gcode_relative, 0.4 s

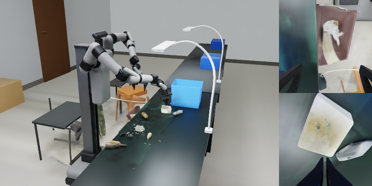R 497 116 79, 16 8 -98, 81 55 18, 4. L 238 202 146, -1 0 -100, -100 0 1, 89. Camera 909 -1657 833, -32 88 -34, 94 34 0

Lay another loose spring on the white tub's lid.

T1 G91 G1 X1.7 Y9.5 Z-11.6 A0.2 B-0.6 C0.3 S0.0
